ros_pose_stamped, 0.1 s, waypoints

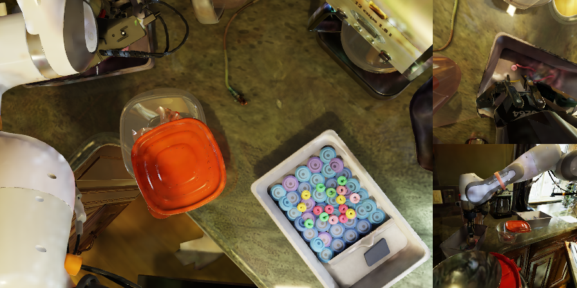R 714 149 53, -1 0 -100, -53 85 1, 36. Camera 468 -213 999, 5 16 -99, 6 -99 -16
pose: {position: {x: 0.7140, y: 0.1487, z: 0.0533}, orientation: {x: 0.274, y: -0.962, z: -0.003, w: 0.002}}
gripper: {position: 0.0357}

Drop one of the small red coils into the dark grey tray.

pose: {position: {x: 0.7018, y: 0.1347, z: 0.1085}, orientation: {x: 0.275, y: -0.962, z: 0.000, w: 0.002}}
gripper: {position: 0.0240}
